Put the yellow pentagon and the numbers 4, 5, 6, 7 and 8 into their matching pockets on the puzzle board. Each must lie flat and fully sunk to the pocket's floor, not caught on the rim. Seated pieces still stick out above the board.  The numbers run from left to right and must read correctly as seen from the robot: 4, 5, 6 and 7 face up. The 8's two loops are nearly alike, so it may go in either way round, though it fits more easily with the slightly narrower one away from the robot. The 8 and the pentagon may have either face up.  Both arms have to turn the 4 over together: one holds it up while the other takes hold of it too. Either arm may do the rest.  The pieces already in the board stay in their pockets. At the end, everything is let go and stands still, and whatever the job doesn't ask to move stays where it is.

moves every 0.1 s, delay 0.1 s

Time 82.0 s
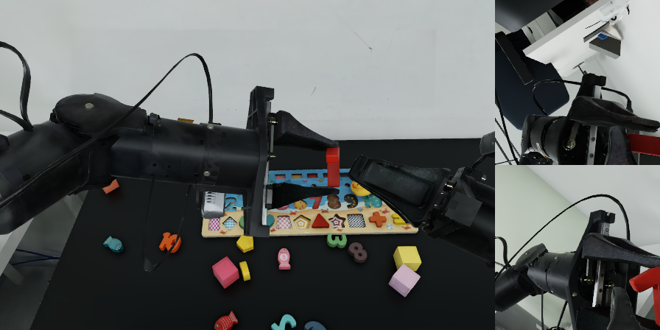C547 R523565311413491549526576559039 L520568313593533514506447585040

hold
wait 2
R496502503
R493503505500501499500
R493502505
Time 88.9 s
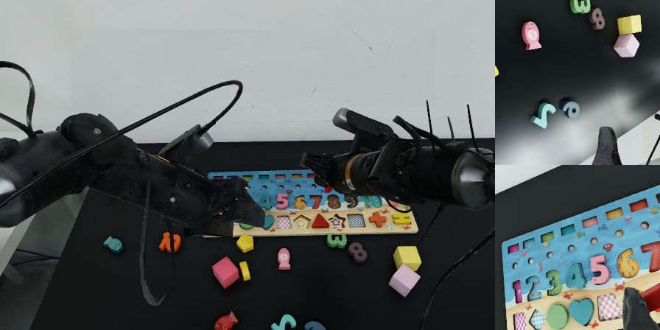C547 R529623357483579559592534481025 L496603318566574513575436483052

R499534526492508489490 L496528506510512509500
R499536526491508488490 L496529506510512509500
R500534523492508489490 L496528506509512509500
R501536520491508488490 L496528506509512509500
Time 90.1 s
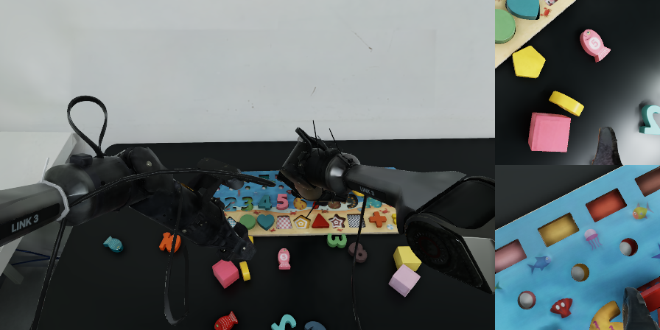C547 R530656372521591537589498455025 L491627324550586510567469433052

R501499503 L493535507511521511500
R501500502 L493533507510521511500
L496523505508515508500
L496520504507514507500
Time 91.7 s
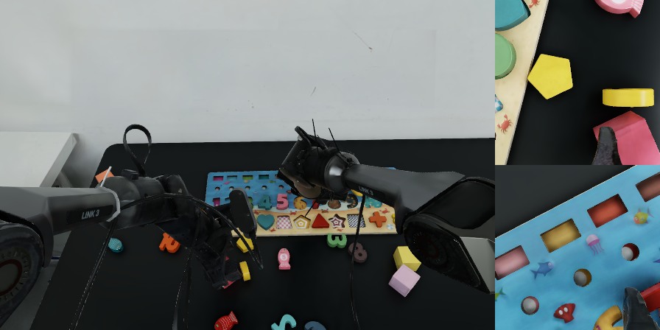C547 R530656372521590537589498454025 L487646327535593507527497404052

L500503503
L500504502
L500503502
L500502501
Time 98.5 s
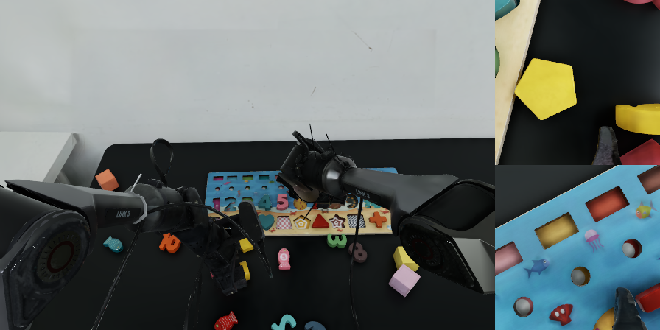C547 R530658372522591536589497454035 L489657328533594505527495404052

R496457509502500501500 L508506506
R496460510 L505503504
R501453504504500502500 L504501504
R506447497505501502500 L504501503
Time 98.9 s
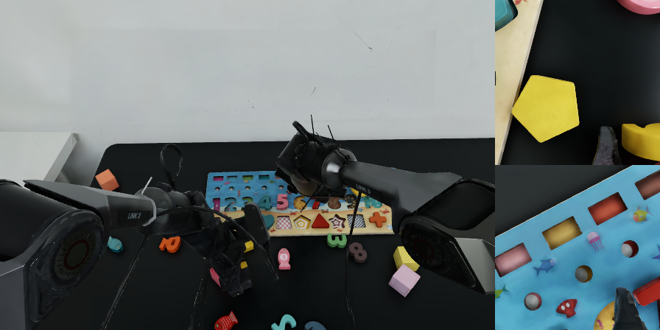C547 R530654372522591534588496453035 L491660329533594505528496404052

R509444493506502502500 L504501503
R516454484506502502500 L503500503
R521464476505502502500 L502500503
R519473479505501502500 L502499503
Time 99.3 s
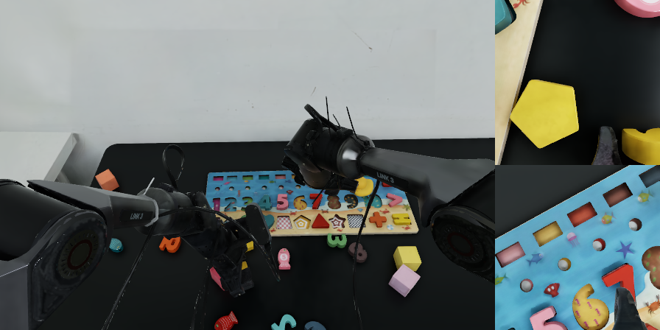C547 R533643367522591535587497451035 L491660329533594506527496404052

R519478480506501503500 L502499503
R521480479506501502500 L501499502
R522482479505502502500
R521484483505502501500
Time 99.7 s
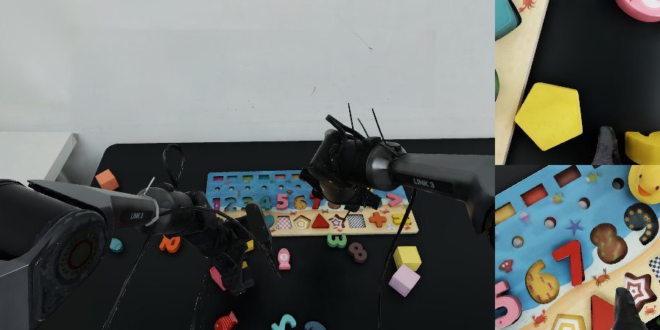C547 R540641356522591535586498450035 L492660329534594506528496404052

R518485488504502501500
R515486493504501500500
R513486496504501500500
R511486498504500500500
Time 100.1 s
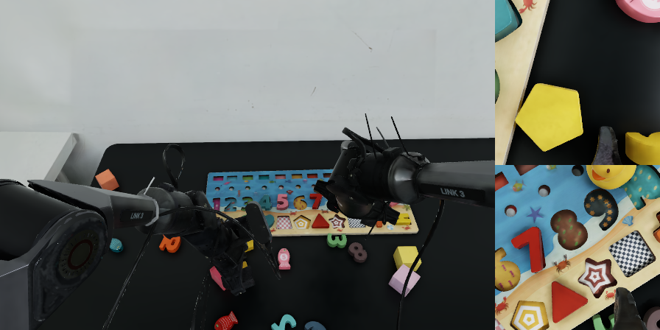C547 R546641350523591533585497448035 L492660329534594506528496404052

R509486500504500501500
R508485501504500501500
R508485501504501501500
R508486501504501501500
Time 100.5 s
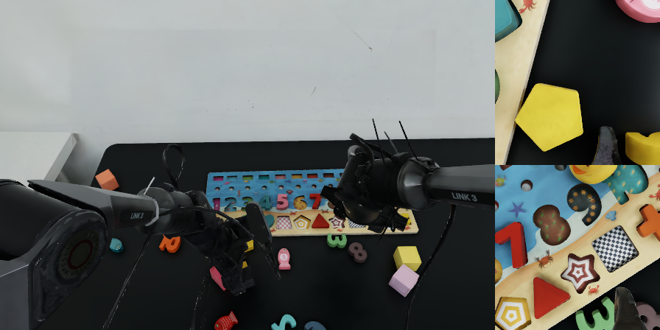C547 R548642347524591533585497447035 L492660329534594506528496404052

R508486501504500500500
R506486504504500500500
R504485506504500501500
R502485507504500501500
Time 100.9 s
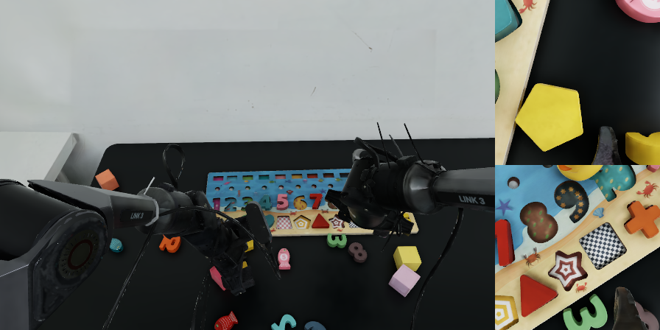C547 R550642345525591532585496447035 L492660329534594506528496404052

R502485507505500501500
R501485507504500501500
R501485507504500501500
R501488506504499501500
R501491505
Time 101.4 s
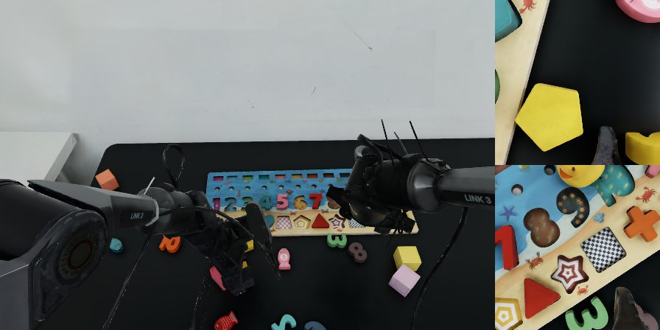C547 R550640346524591534584498446035 L492660329534594506528496404052

R501495503
hold
hold
hold
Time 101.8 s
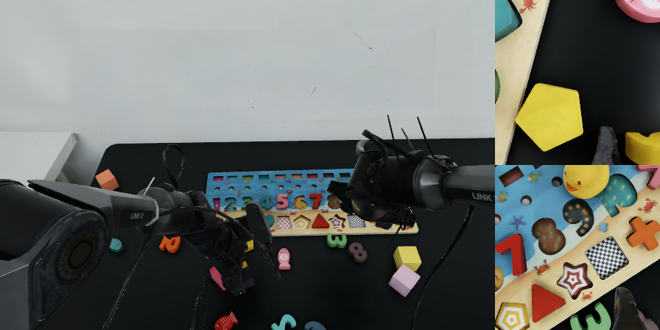C547 R550638347524590536585499447035 L492660329534594506528496404052

hold
hold
hold
L500500500500500499460
L500500500500500499460
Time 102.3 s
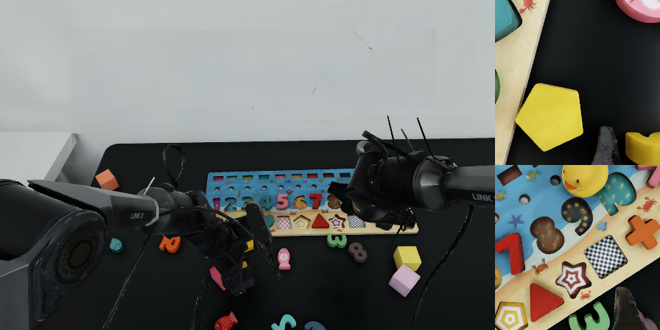C547 R550638347524590536585499447035 L492660329534594506528496404045

L500500500500500499462
L499501500500500500465
L499501499500500500465
L499501499500500500465
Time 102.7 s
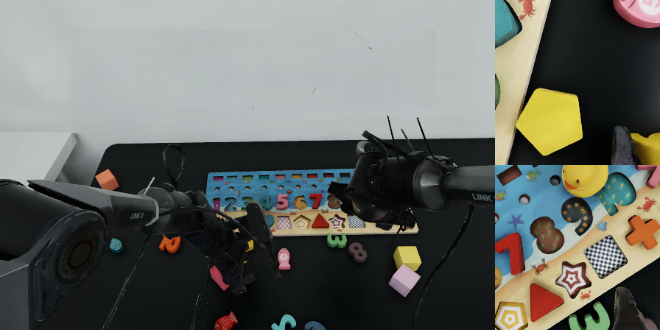C547 R550638347524590536585499447035 L492659329535593507527497404037

hold
hold
hold
hold
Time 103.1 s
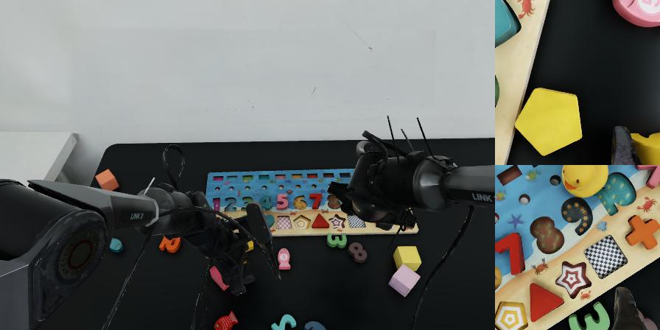C547 R550638347524590536585499447035 L492660329535593507527497404037

R497490499495500501500 L502491501
R495480498491499503500 L505481503499500499490
R491465495486497507500 L505471506
R489456491483495511500 L506463509501501500490
R488453488482492514500 L510452511504502496490
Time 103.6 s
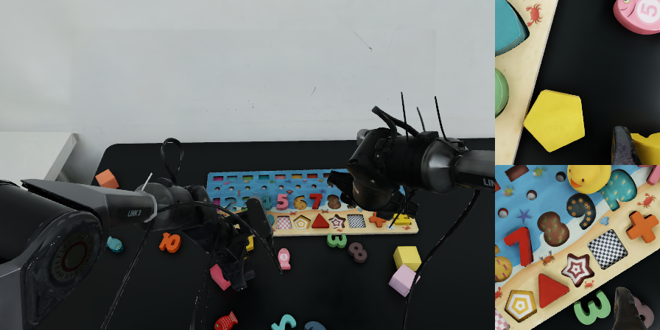C547 R549631347519594529585499448035 L493656330535593506528496404037

R487453487483491517500 L513445512507503492490
R486454487486489519500 L519437512509505488490
R486454487489488521500 L524433512510506485490
R486456488493487521500 L527431512510506483490
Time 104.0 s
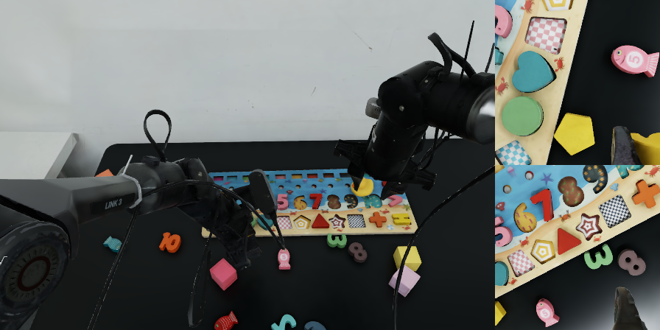C547 R546616344500599513589506454035 L497640334543590512525501403037

R486457490496486521500 L529431512511506483490
R486463492499487520500 L528438510510506485490
R486468494500489518500 L525444508509506487490
R487472495501490517500 L524449507508506488490
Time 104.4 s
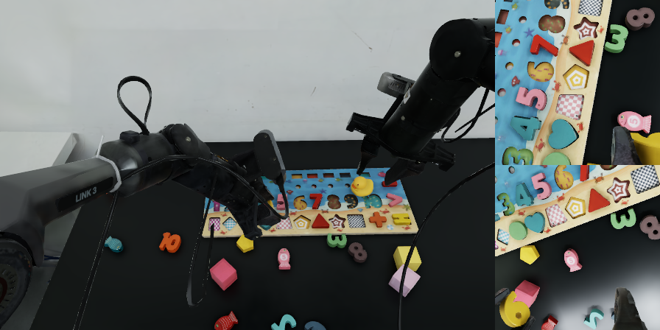C547 R544604341478597507591523464035 L506621339558580518520508402037

R489480497501493512500 L516463504506504491490
R489481497503493511500 L517463503506504491490
R489480497504492512500 L519460503507505490490
R488477497505491514500 L522453505508506489490
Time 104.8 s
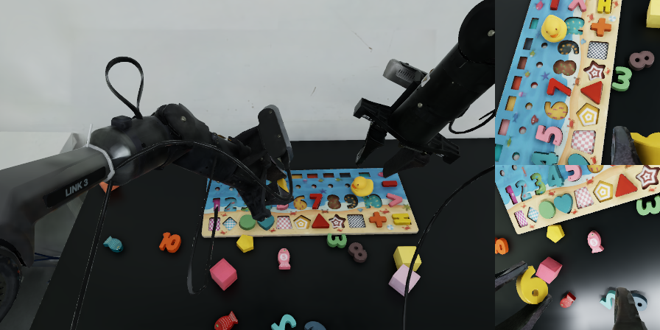C547 R541598341466594507589535470035 L511611341566572521518512402036

R488479497506491515500 L524449505510506488490
R488482496506492515500 L524448505510506487490
R488483497507492514500 L525448504510507487490
R490487500506494511500 L519458501508506490490
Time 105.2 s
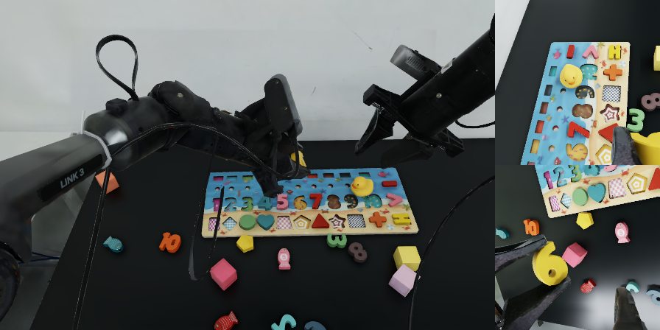C547 R539593340452587509585549479035 L518598345574562525516520403036

R488485501509494513500 L513473498505504494490
R486483501511493516500 L507486496502503497490
R484482502515492518500 L505490496501502498490
R483482503517492519500 L504490496
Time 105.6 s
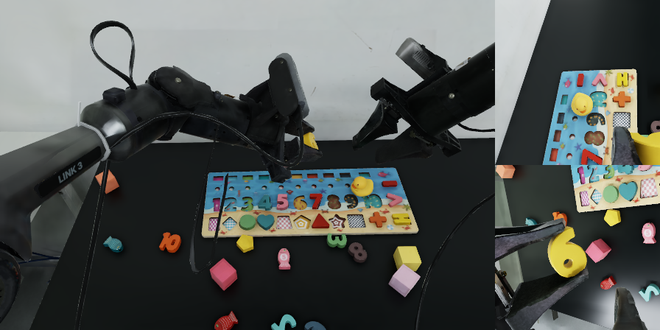C547 R536589339440579513579561489035 L521592346578556526514524404036

R484486505518494518500 L504490496
R485490507519495517500 L504491496
R484493507515496513500 L504491497
R484495507511497510500 L503493498
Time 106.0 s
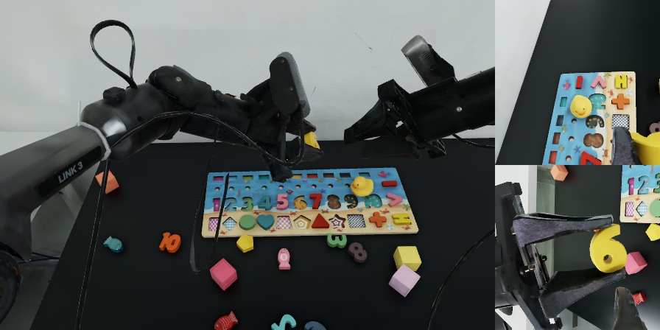C547 R532587340426564520567574505035 L521591345579556525514524404036

R485495506508498507500 L501495499
R485497504506498506500 L500498499
R485499503504498505500
R485500502504498505500
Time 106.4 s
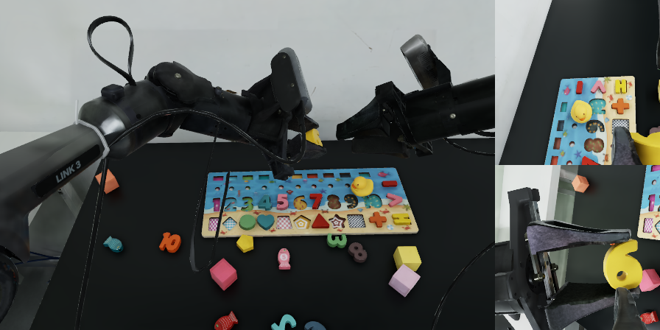C547 R529586342422558525562578512035 L522589345580555525513525404036

R485501502503498504500
R486502503503498504500
R489501502502498503500
R492501502501498502500
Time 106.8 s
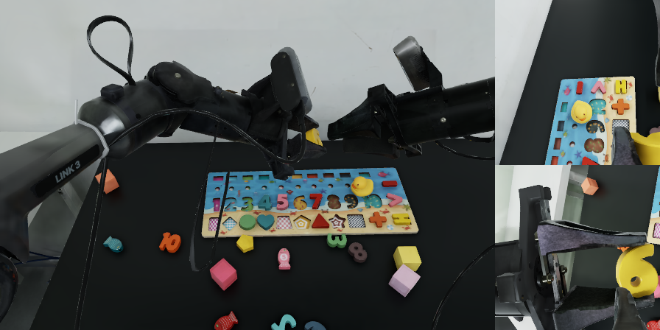C547 R526586342420555526559579516035 L522589345580555525513525404036

R494501501
R494501501
R494500501
R494500501
R495499501
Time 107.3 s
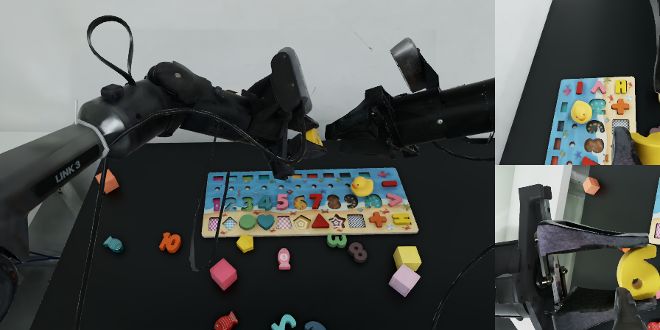C547 R525586342420554525559579516035 L522589345580555525513525404036

R497498501
R498498501
R499498501
R499498501
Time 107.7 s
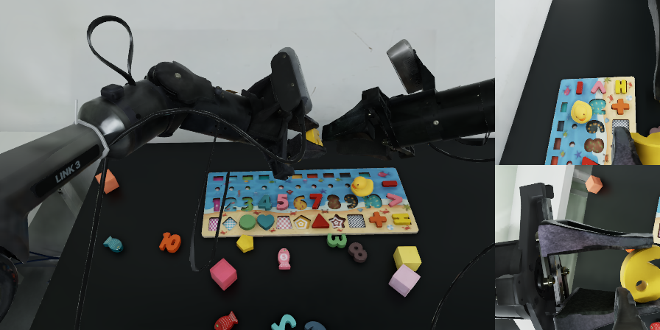C547 R524586342419553525558580517035 L522589345580555525513525404036

hold
hold
hold
hold
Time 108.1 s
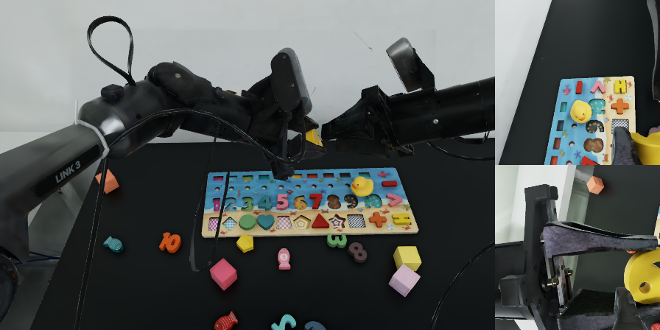C547 R524586343419553525558580517035 L522589345580555525513524404036

R497504502500501501506
R494506504501502501505
R493508505
R495508503
R495508500
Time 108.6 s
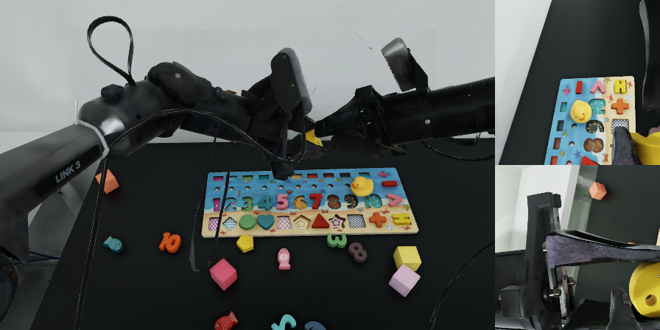C547 R522586344419552527557580518039 L522589345580555525513524404036

R495507499
R494506499499499500500
R494507499
R495506499
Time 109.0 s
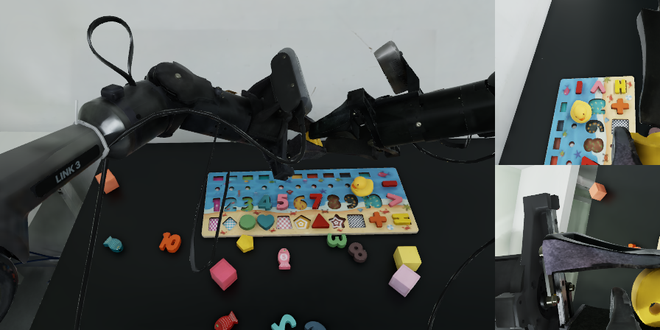C547 R520588344419552527557580518039 L522589345580555525513524404036

R496503500
R498502500
hold
hold
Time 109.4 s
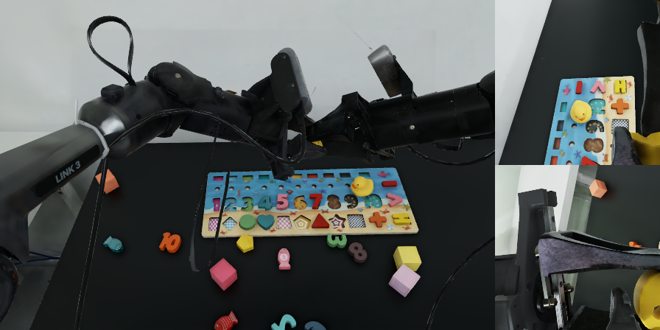C547 R519589344419552526557580518039 L522589345580555525513524404036

hold
R500501500500500501460
R500501500500500501460
R500501499500500500474
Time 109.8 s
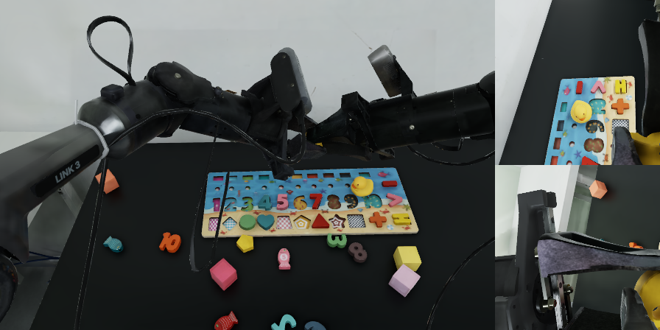C547 R519589345419552526557580518027 L522589345580555525513525404036

R500501499500500500474
R500501499500500500474
hold
hold
hold
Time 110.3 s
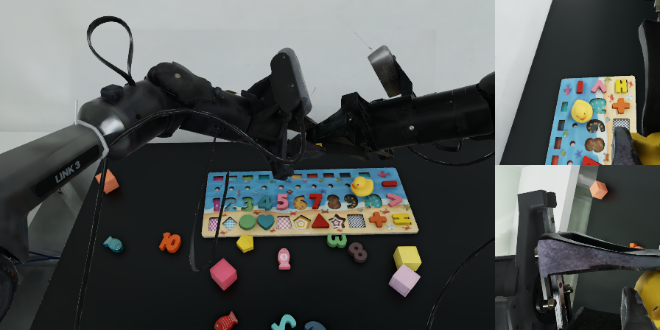C547 R519589345418552526557580518027 L522590345580555525513525404036

hold
L500500500500500500514
L500500500500500500514
L500499500500500500512
hold
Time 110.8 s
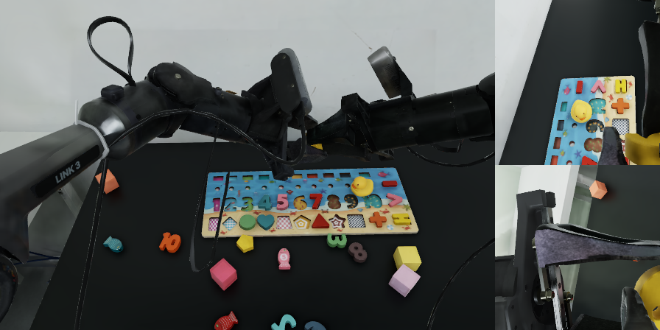C547 R519589345419552526557580518027 L522590345580555525513525404048

hold
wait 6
L493492496500501500500
L486483491501502499500
R503496498 L478478488
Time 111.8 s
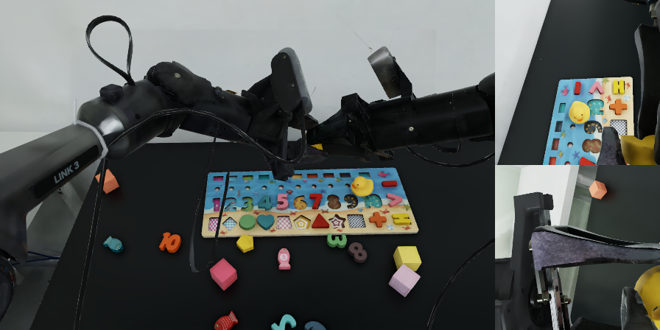C547 R519589345419552526557580518027 L522588344580555524512524404049

R506493496 L471479489
R509491494 L464485493500497501500
R510492493 L458490496500493501500
R511496494 L461494499500492501500
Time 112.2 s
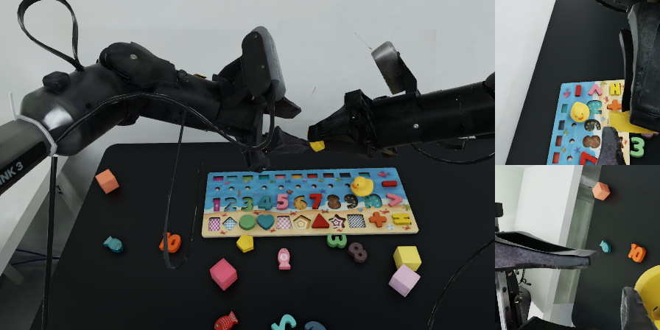C547 R520586344418551527556580519027 L513579340581553525513526404049

R512503498498500496490 L459499501499491501500
R513509502497502492490 L457503503499490501500
R514511505496503489490 L455505503499490502500
R512515511497503487490 L454507505499489501500
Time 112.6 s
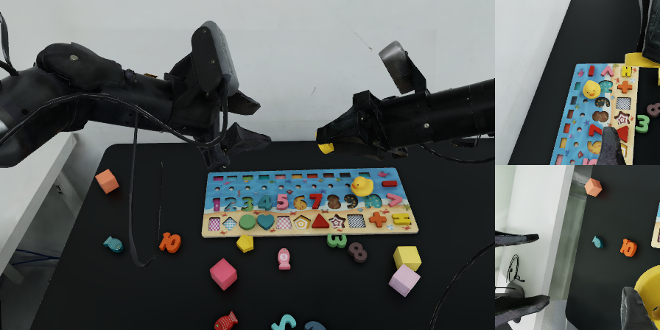C547 R523587343421555526560578518027 L500577341578553533523526406049

R510521515497504485490 L455508507499489501500
R507527517497504484490 L455510507499490500500
R504535520496504484490 L455509508500490500500
R501538522496504484490 L454508507500489500500
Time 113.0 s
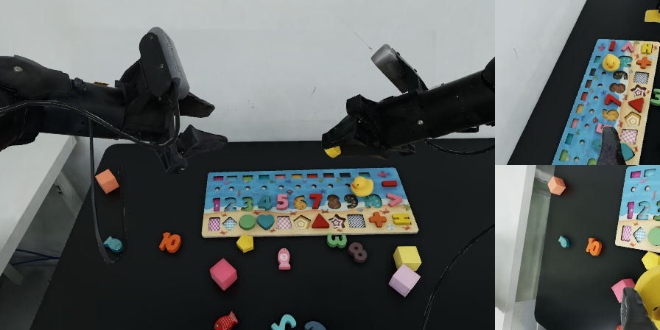C547 R526593346431568526572568515027 L485579343573554542534526409049

R500540524497504485490 L454507507500489500500
R500531520498504489490 L465505505499492499500
R499532520498503489490 L480504503499495499500
R497535521498503488490 L493504500
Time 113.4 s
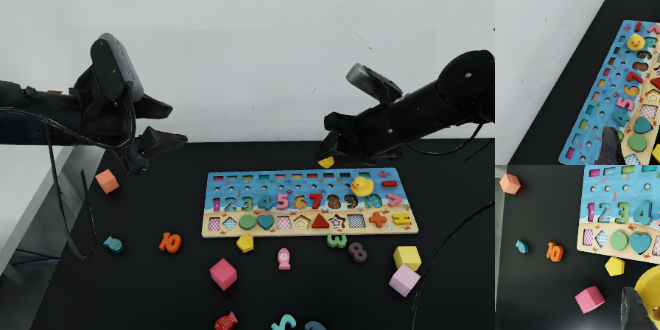C547 R526605351443578525582556511027 L472580345568554550543526414049

R495540523498503486490 L498504499
R497532518498503489490 L498503500
R498532517499503489490 L498503500
R497534519499503489490 L498503500
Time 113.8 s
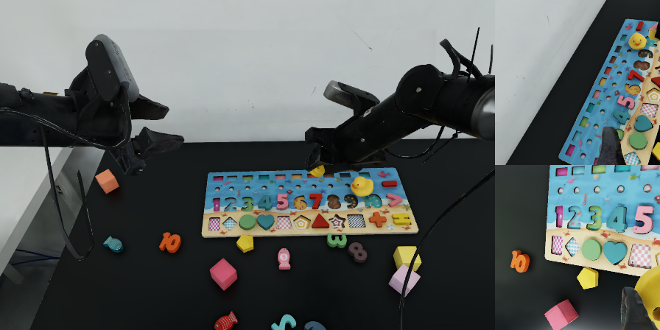C547 R524616356454586523589545508027 L471580345568554550544526414049

R495539521499503487490 L498503500
R497531516499503490490 L498501501
R497532515499503489490
R497534517499503488490
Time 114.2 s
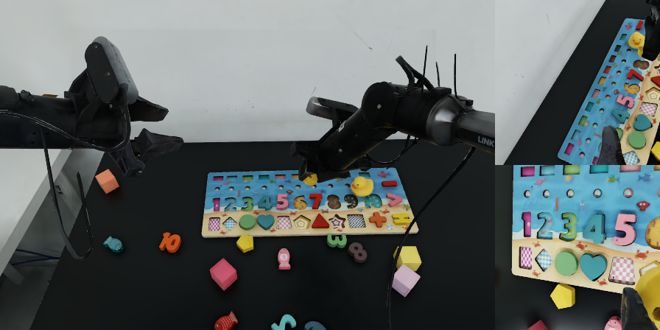C547 R523627361466591522594534506027 L471581345568554550544525414049

R497540519498503486490
R499532512498502489490
R501533508497502489490
R501532507497502489490
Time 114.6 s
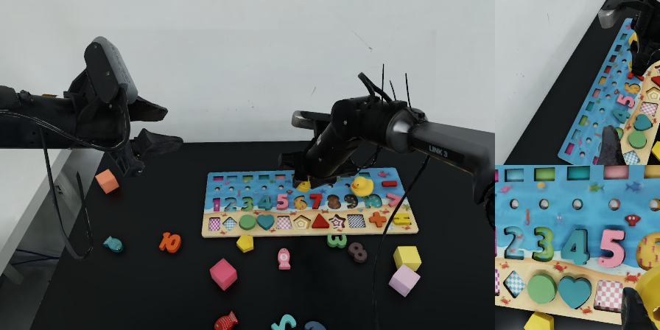C547 R521638365477595521597522505027 L471581345567554550544525414049

R501532508497503489490
R501530506497503490490
R502525504498502491490
R502518504499502493490
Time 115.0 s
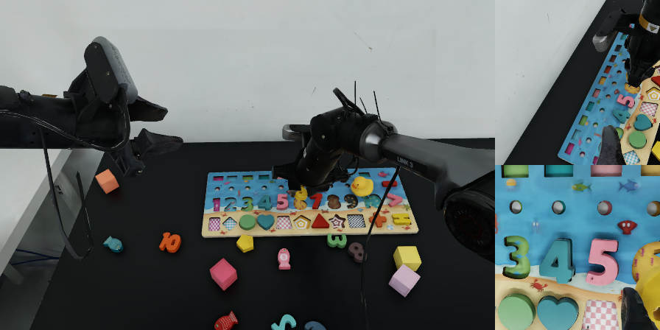C547 R521648367488597519599512503027 L471581345567554550544525414049

R503514504500502494490
R503512504501502494490
R504511504502502494490
R503511503502502494490
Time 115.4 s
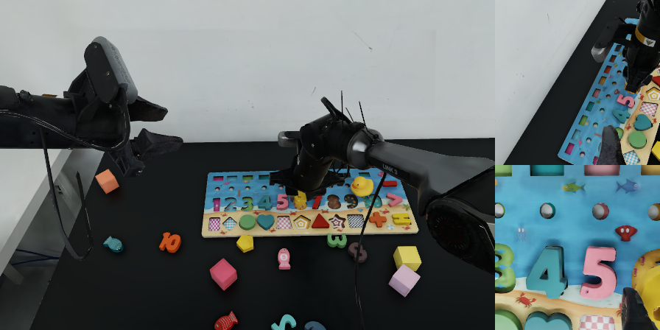C547 R521652368494598519600506503027 L471581345567554550544525414049

R503511504502502494490
R503511505502502495490
R503509504502502495490
R503506503501502497490
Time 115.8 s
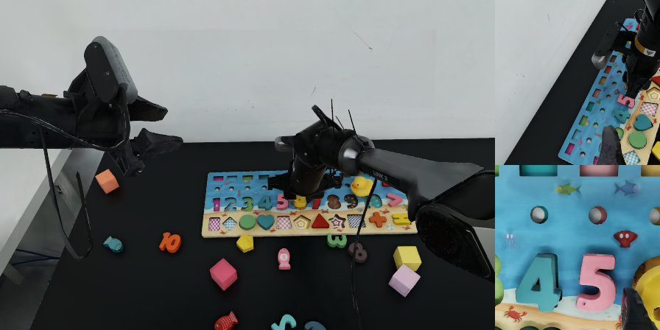C547 R521655368499598521600501502027 L471581345567554551544525414049

R502503502
R503502502
R503502502
R503502502
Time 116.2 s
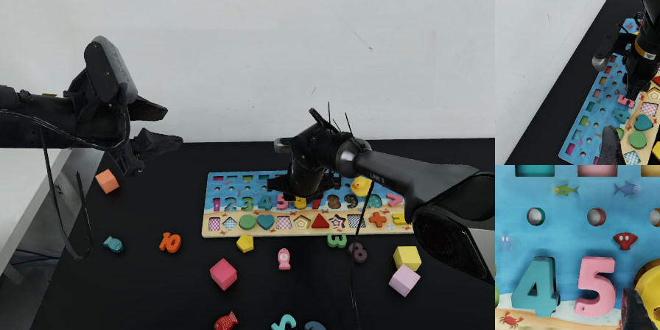C547 R521656369500598522600499502027 L471581345567554551544525414049

R502502501
R502502500
hold
hold
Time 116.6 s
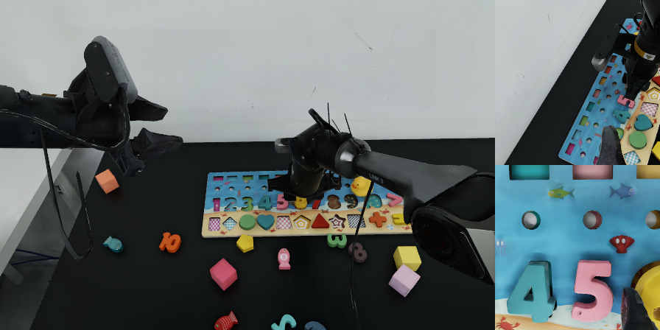C547 R522656369501598522600499501027 L471581345567554551544525414049

hold
R500501500
R500502500500499500490
R500503500
R500503499
R500504499499499499490
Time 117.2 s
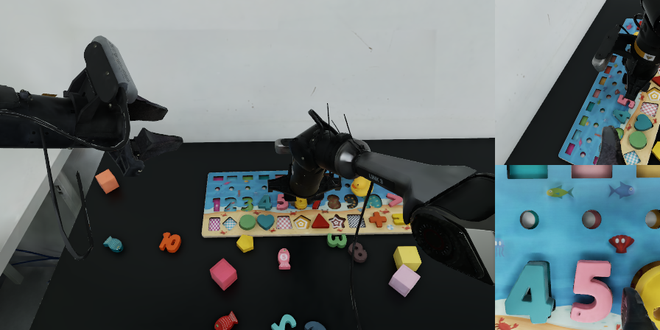C547 R522656369501598522600498501027 L471581345567554551544525414049

R500504499
R500503499
hold
hold
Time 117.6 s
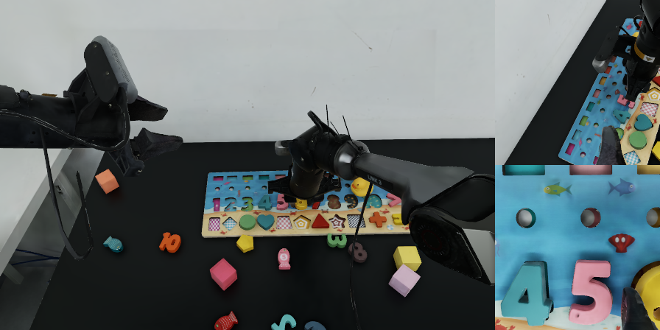C547 R522657369502598521600498501027 L471581345567554551544525414049

hold
R499501500
R499501501501499501490
R499502501
R499503501
R499504500
R499505500
R500505500
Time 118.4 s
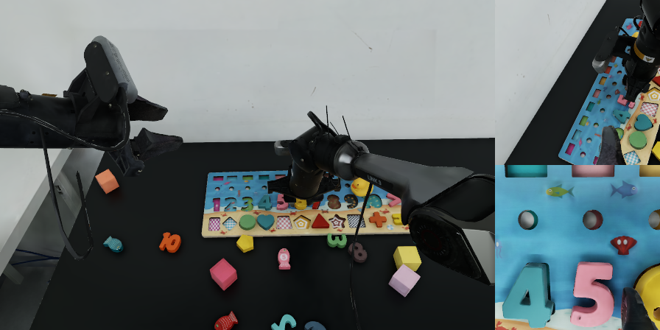C547 R522658369501598522600498501027 L471581345567554551544525414049

R500504500
R500503500
R500503500
R500503500
